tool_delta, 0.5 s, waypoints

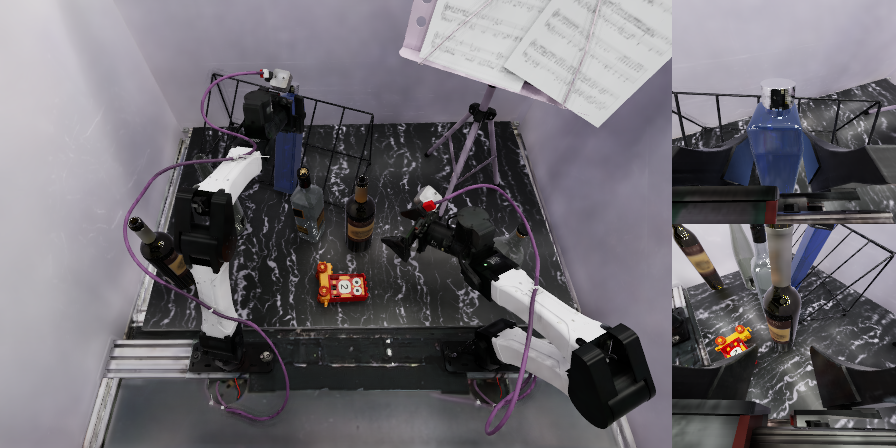R 123 762 441, -80 20 57, 58 1 82, 85. L -135 716 780, 32 22 92, 95 0 -33, 61. Camera 944, -2 86 51, 100 2 0

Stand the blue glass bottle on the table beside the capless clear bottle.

R500500500500501500501 L553494407500539500458
